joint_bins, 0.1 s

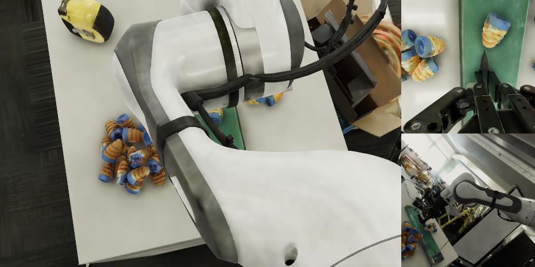R joints 4 46 5 -76 -5 122 3, 733 106 34, 0 0 -100, -12 99 0, 13. Camera 462 148 700, 26 -2 -97, -8 -100 0

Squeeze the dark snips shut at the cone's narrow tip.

128 128 128 128 128 128 128 12
